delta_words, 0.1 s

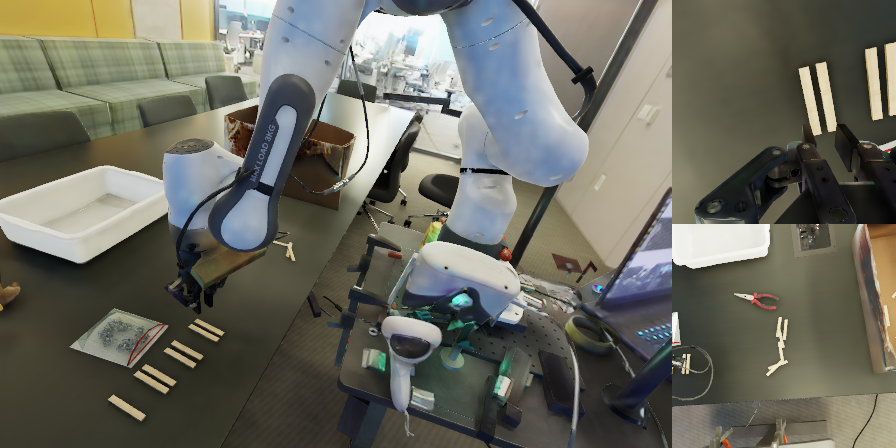R -193 532 497, 0 100 0, -59 0 -81, 21. Camera 599, 8 51 86, 99 -16 0

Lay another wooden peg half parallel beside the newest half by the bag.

R right 30 up 11 away 38 cw 4 close 1
